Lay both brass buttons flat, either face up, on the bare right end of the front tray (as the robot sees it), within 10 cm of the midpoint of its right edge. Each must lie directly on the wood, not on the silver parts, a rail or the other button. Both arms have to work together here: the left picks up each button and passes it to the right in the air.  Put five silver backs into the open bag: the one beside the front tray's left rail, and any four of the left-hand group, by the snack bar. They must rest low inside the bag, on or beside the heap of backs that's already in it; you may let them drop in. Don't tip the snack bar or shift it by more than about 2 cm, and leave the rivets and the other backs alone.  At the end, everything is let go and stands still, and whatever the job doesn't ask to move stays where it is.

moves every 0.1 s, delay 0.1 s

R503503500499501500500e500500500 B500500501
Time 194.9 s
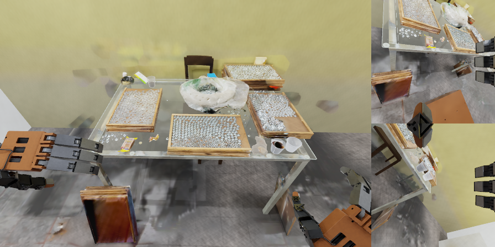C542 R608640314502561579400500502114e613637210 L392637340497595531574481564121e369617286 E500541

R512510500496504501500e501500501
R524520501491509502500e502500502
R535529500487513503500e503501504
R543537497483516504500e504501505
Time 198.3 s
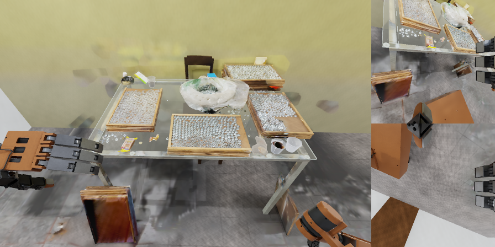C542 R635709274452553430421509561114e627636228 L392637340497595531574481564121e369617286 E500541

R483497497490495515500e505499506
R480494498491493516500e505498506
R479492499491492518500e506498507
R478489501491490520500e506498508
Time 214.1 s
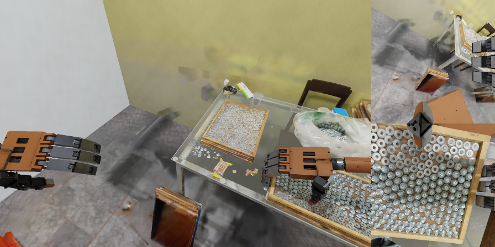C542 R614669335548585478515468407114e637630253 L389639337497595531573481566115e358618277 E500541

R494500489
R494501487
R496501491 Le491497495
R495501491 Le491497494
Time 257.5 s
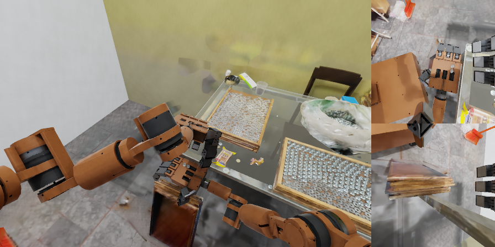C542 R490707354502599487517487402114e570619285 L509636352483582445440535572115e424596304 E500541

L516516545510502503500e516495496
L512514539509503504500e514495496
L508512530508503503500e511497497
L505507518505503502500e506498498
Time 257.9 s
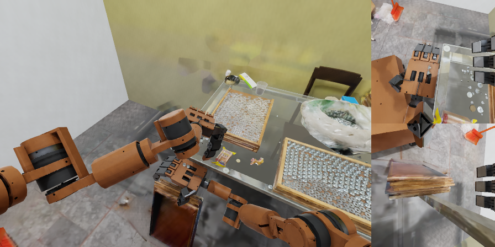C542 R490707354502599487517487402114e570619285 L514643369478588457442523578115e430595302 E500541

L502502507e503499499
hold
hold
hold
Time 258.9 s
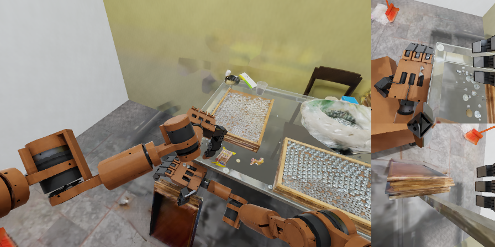C542 R490707354502599487517487402114e570619285 L515648373476589460442520579115e432595301 E500541

L500508500
L500505500
L500501497497499501500e505502496
L500497494495498501500e508499496
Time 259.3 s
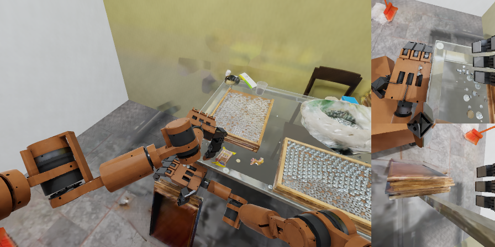C542 R490707354502599487517487402114e570619285 L516650373476589461442519579115e432596300 E500541

L499497490496498501500
L497497487497499501500
L498499491
L498499491
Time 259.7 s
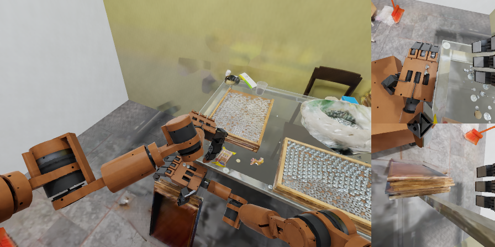C542 R490707354502599487517487402114e570619285 L515649369475586455440523577115e434596299 E500541

L497499488499499500500
L497499486
L498499490
L499499490498497500500
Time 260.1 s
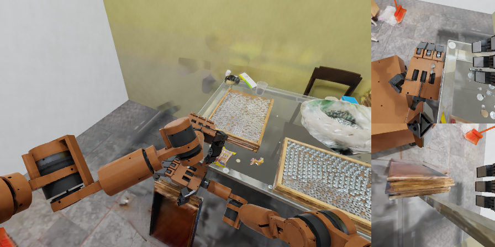C542 R490707354502599487517487402114e570619285 L514649364476585454440524576115e433598299 E500541

L500499487497495500500
L501498485498495501500
L501499485498496500500
L501499491
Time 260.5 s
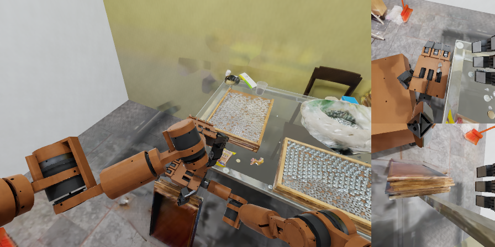C542 R490707354502599487517487402114e570619285 L514648360478584450435525572115e435598298 E500541

L499499491498498499500
L497497488497496498500
L497497486496496497500
L497498487497497497500
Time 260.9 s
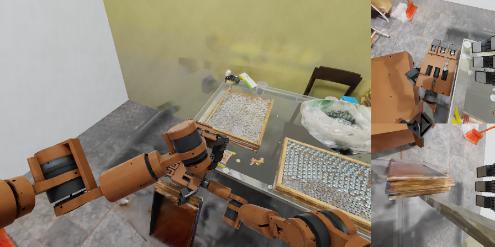C542 R490707354502599487517487402114e570619285 L514647355482583447433529568115e435599297 E500541

L496498488497498497500
L494498487497499497500e488500506
L494498487497500497500e486500507
L493499487496500497500
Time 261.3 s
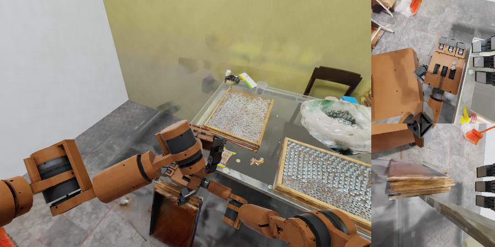C542 R490707354502599487517487402114e570619285 L512646350488581443433535565115e432600298 E500541

L496499493
L496500492
L496499488
L496499485498500500500
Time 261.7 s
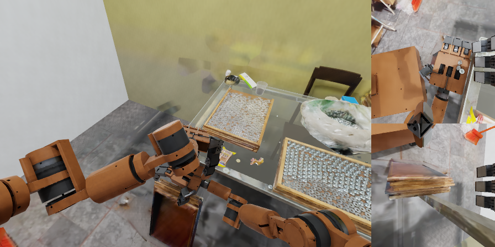C542 R490707354502599487517487402114e570619285 L510646346490580441433539564115e428601299 E500541

L496499486e496497503
L493494484e494495505
L490487483
L494481490
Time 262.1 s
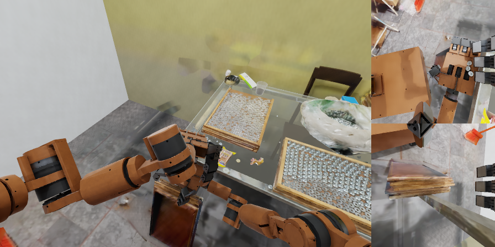C542 R490707354502599487517487402114e570619285 L508644339490579439433540563115e427601300 E500541

L499478499
L505478509
L508479515
L505488509
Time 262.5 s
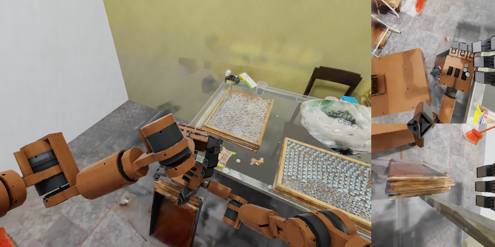C542 R490707354502599487517487402114e570619285 L508636340490579439433540563115e427598302 E500541

L502496502
hold
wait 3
L502501503e501499500
L507503511501504501500e501497501
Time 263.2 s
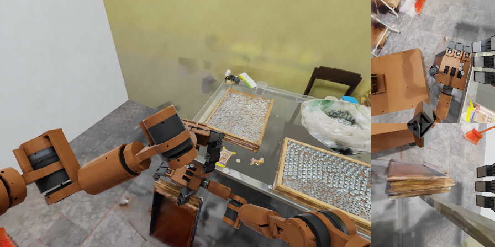C542 R490707354502599487517487402114e570619285 L509634342490579439433540563115e429596302 E500541

L513506521504509502500e501496501
L518509529506512502500e502496501
L520512534506513502500e502495502
L520512535507514502500e502494502
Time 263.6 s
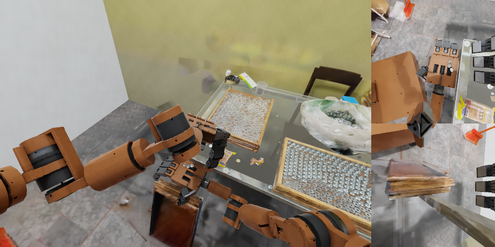C542 R490707354502599487517487402114e570619285 L515637351480582446442534574115e429594303 E500541

L518511534507513502500e502494502
L515510529506512502500e502494502
L511508523505509501500e501495502
L507504514503505500500e500497501
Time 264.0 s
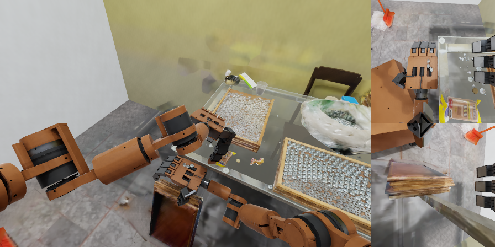C542 R490707354502599487517487402114e570619285 L521642365468585459455525586115e430592303 E500541

L502500505e500499500
hold
hold
hold
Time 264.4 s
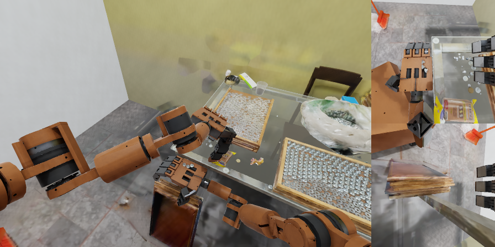C542 R490707354502599487517487402114e570619285 L522643367467586461458523588115e431592303 E500541

hold
L501506500
L503511500
L502511500
L501509500
L501509500e503509494
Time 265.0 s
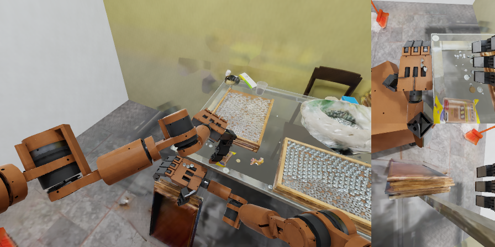C542 R490707354502599487517487402114e570619285 L523647367467586461458523588115e432593302 E500541

L500507500e503509494
L500505499
L499501496498500501500
L497499494497500502500
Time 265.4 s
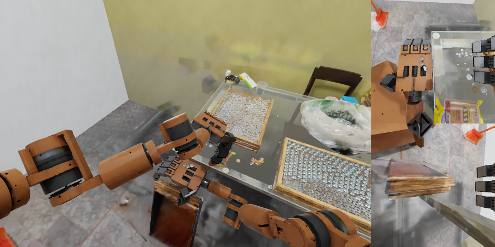C542 R490707354502599487517487402114e570619285 L523649367466586461458523588115e432595301 E500541

L495498490
L493498488499499501500
L494500490
L495500490499499501500
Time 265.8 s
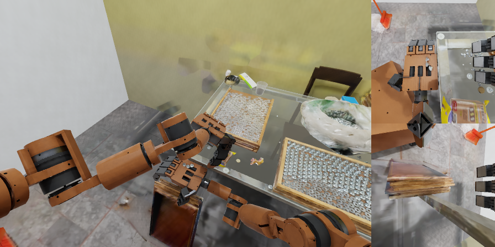C542 R490707354502599487517487402114e570619285 L521648363465584459457525587115e431596301 E500541

L494499488499498500500
L493499487499498500500
L494500489
L494500489498498500500
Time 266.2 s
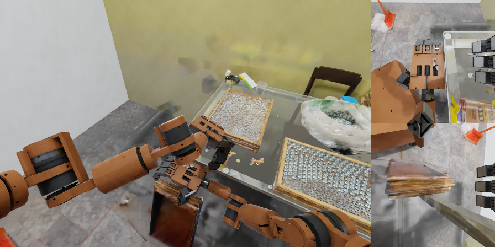C542 R490707354502599487517487402114e570619285 L519648358465583457455526586115e429597301 E500541

L493499489497498499500
L492499488497498499500
L492499488497498499500
L493499490
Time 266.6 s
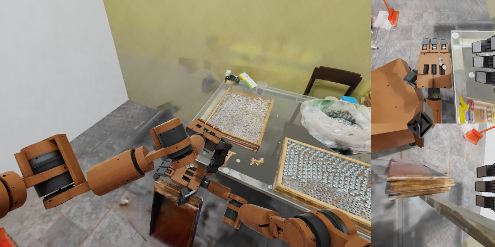C542 R490707354502599487517487402114e570619285 L516647354468582453453529583115e426599301 E500541

L492499490498499498500
L491499490497499497500
L490499490496499498500
L490499489496500498500
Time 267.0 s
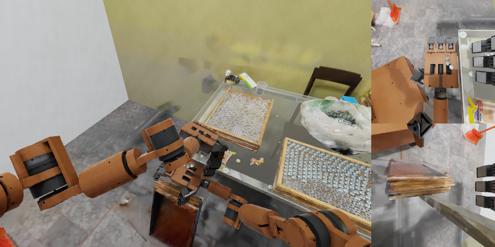C542 R490707354502599487517487402114e570619285 L513647349472581449453534581115e421601301 E500541

L491499491497500498500
L492499490
L491499489498500500500
L491499488497500500500
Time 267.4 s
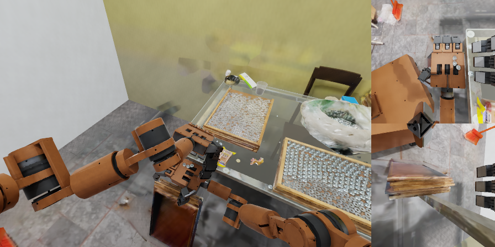C542 R490707354502599487517487402114e570619285 L510646345473580447454538580115e418603302 E500541

L492499488
L493500490498500501500
L492494487
L490487483
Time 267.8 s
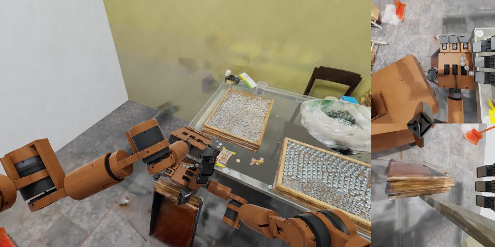C542 R490707354502599487517487402114e570619285 L506645339473578444453540579115e415603302 E500541

L494482491
L499478500
L505477508
L509479514
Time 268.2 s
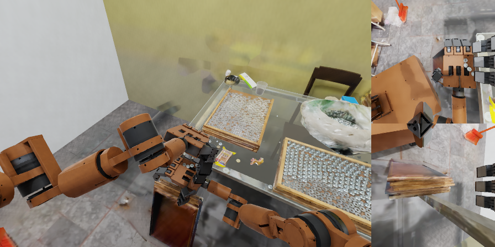C542 R489707354502599487517487402114e570619285 L505638337472578444453540579115e415601303 E500541

L505488510
L501496503
hold
hold
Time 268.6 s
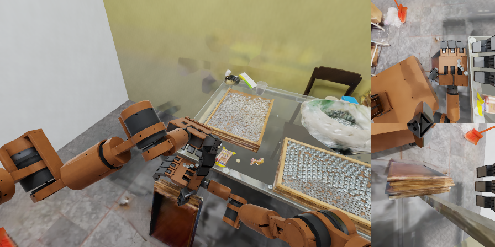C542 R490707354502599487517487402114e570619285 L506634341473578444454540579115e418598305 E500541

hold
L503501503501501500500e501499500
L511503510502503500500e505496501
L521506519503505501500e511491502
L528509527504507501500e516487502
L530511532505508501500e518484502
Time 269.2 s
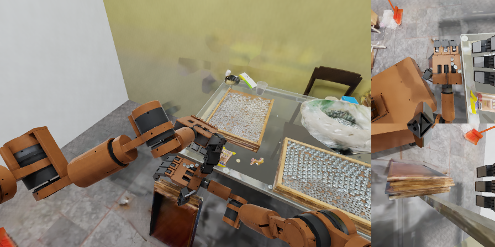C542 R490707354502599487517487402114e570619285 L514637348468580449459536583115e422595305 E500541

L529511534505508502500e520483501
L526510532506508502500e520483500
L521508529506506501500e517485500
L515506523505505501500e513488500
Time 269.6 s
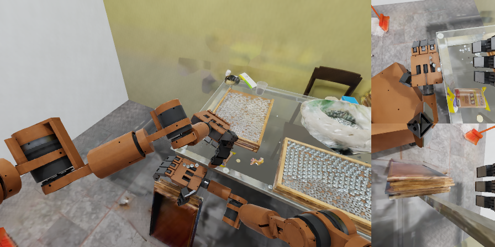C542 R490707354502599487517487402114e570619285 L524642362461583460467528590115e428589306 E500541

L508503514503503501500e508492500
L504500505e503497500
hold
hold
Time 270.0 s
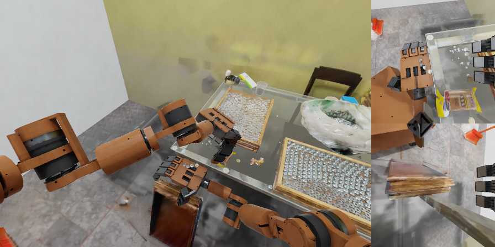C542 R490707354502599487517487402114e570619285 L526643365459583463469525592115e431587305 E500541

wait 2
L500501500
L500502500
L499502500
L499502500
L500502500
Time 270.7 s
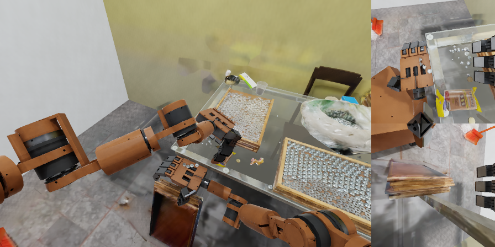C542 R490707354502599487517487402114e570619285 L526643365459583463469526592115e431587305 E500541

L501502500
L501502500
L500502500
L500502500
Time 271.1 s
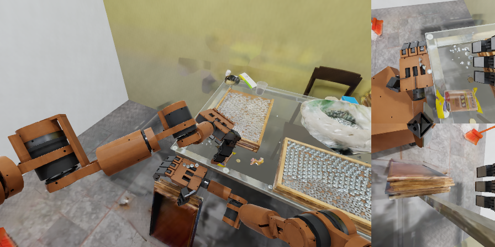C542 R490707354502599487517487402114e570619285 L526644365459583463469525592115e431587305 E500541

L500502500
L500502500
L500502500
L500502500
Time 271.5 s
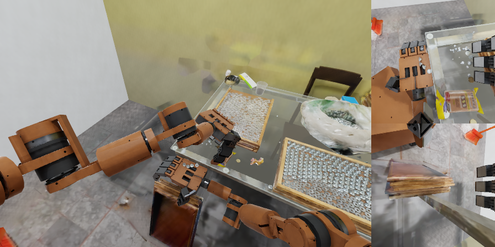C542 R490707354502599487517487402114e570619285 L526645365459583463469525592115e431588305 E500541

L500502500
L500502500
L500502500
L500502500
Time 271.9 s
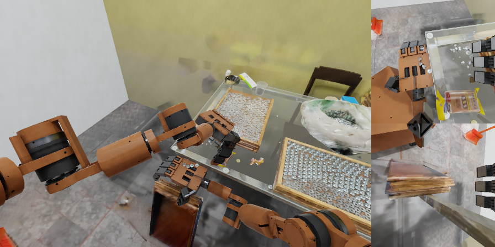C542 R490707354502599487517487402114e570619285 L526646365459583463469525592115e431588305 E500541

L500502500
L500502500
L500502500
L500502500
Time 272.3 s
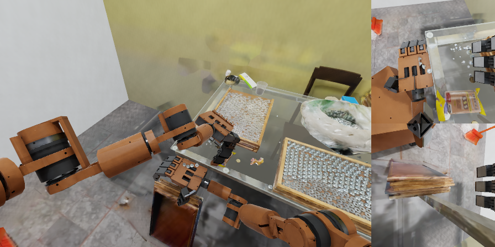C542 R490707354502599487517487402114e570619285 L526647365459583463469525592115e431588305 E500541

L500502500
L500502500
L500502500
L500502500
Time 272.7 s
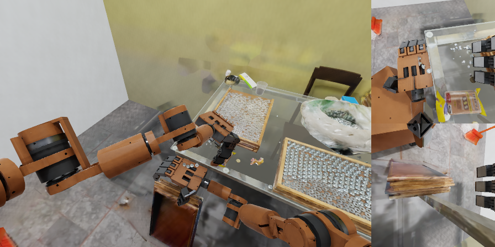C542 R490707354502599487517487402114e570619285 L526647366459584464470525592115e431589304 E500541

L500500500
hold
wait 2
L497501496500499500500
L494501493499498501500
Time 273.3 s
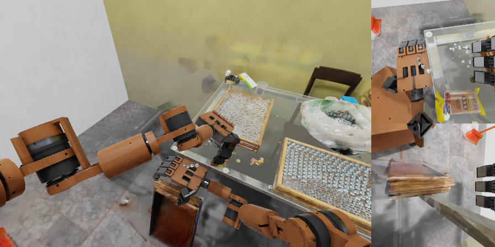C542 R490707354502599487517487402114e570619285 L526647365459584464469525592115e431589304 E500541

L491501491499497501500
L492499489499497501500
L490499489499497502500
L493499492
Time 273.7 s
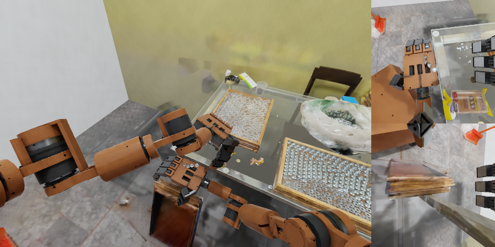C542 R490707354502599487517487402114e570619285 L524647361460583461466526590115e429590304 E500541

L493500492499498501500e497509497
L492499490498497501500e497510496
L491500489498496501500
L492499491499497500500
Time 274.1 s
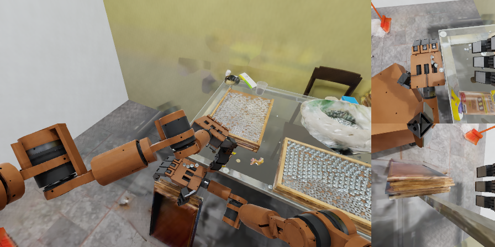C542 R490707354502599487517487402114e570619285 L520646357461582457461527588115e428593304 E500541

L491499490499497501500
L491499490498497501500
L491499489498497501500
L492499490499497501500
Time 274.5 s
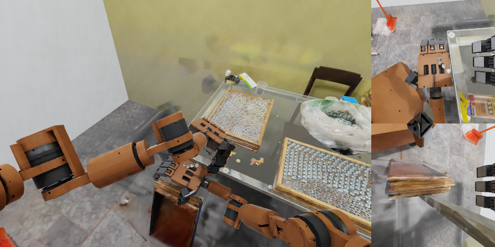C542 R490707354502599487517487402114e570619285 L517646353462580455458529586115e427594304 E500541

L492499490499497501500e499508496
L491499489499497501500e499508496
L491500488499497501500
L494500493
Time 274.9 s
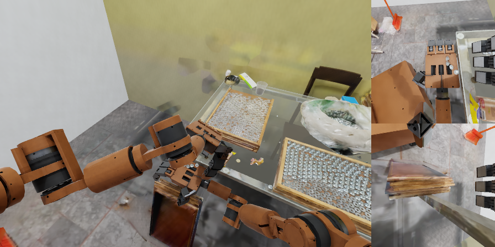C542 R490707354502599487517487402114e570619285 L514646349463579452454529584115e426597303 E500541

L495499494499498501500
L494499492498497501500
L496495495
L498491499
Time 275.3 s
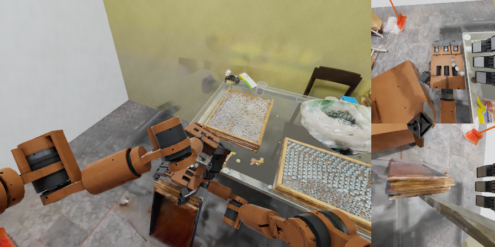C542 R490707354502599487517487402114e570619285 L512645346464578449451530582115e426597303 E500541

L500486499
L500481500
L500473500
L500467500
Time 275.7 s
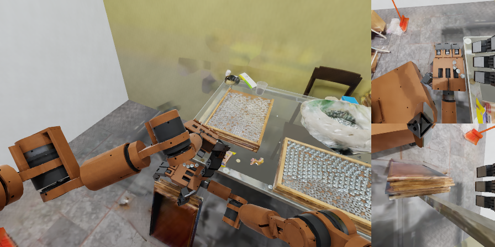C542 R490707354502599487517487402114e570619285 L510640346463577448450530581115e426594304 E500541

L501464501
L501466500e507487503
L501479500e504494501
L501494500
